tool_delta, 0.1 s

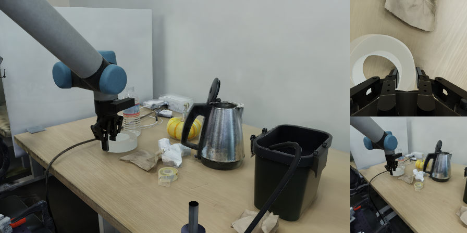R -219 390 923, -1 100 0, -49 -1 -87, 28. Camera 416, 0 30 95, 100 0 0

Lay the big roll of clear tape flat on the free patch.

R504501472501500500473
